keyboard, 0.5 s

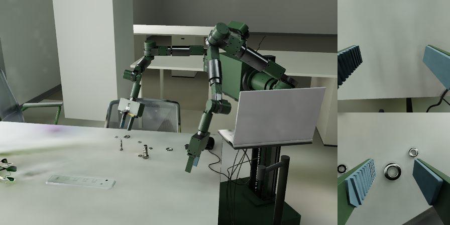R -241 764 1860, -27 91 -31, -77 -1 64, 51. L 100 757 1392, -26 96 -8, 36 18 92, 86. Camera 827, 0 34 94, 100 0 0

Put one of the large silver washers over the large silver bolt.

R> d1 f20 x1
